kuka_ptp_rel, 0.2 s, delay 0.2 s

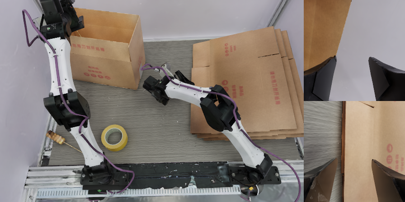R joints 49 141 113 -58 66 27, 405 -60 74, 71 -57 -42, -5 -63 78, 63. L joints 13 116 129 -39 0 -100, 578 401 386, 88 20 -43, 37 26 89, 59. Camera -148 64 963, 47 4 -88, 0 -100 -5

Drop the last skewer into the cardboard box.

L: PTP_REL {A1 -0.07, A2 0.32, A3 0.09, A4 0.33, A5 -0.09, A6 -0.11}
L: GRIP(59.6)
